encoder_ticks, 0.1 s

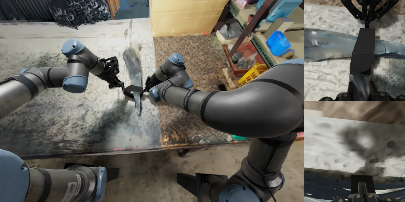R joints -55 -124 -101 -30 122 116, 539 41 46, -13 56 -82, -97 -23 0, 0. L joints -83 -94 -118 -52 70 79, 515 188 148, 15 -32 -93, -95 -29 -5, 28. Camera 103 -35 761, 45 3 -89, 7 -100 0
1424,638,894,1709,3440,3364,0,1104,981,707,1461,2847,2947,28

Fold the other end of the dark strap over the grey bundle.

1424,638,894,1709,3440,3364,0,1038,963,760,1433,2922,2887,0
